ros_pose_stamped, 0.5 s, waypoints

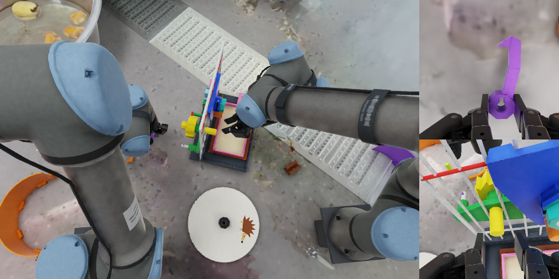R 359 -24 217, 4 73 -69, 92 -30 -26, 36. L 419 247 42, 3 -1 -100, 20 98 0, 28. Camera 43 84 973, 34 -6 -94, -8 -100 3
right_pose: {position: {x: 0.3586, y: -0.0238, z: 0.2170}, orientation: {x: -0.771, y: -0.498, z: -0.235, w: 0.319}}
right_gripper: {position: 0.0362}
left_pose: {position: {x: 0.4192, y: 0.2465, z: 0.0418}, orientation: {x: 0.100, y: 0.995, z: -0.003, w: 0.014}}
left_gripper: {position: 0.0285}

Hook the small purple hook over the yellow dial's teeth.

right_pose: {position: {x: 0.3587, y: -0.0238, z: 0.2170}, orientation: {x: -0.771, y: -0.498, z: -0.235, w: 0.319}}
left_pose: {position: {x: 0.3963, y: 0.2320, z: 0.0452}, orientation: {x: 0.012, y: 0.987, z: -0.122, w: -0.106}}
left_gripper: {position: 0.0003}
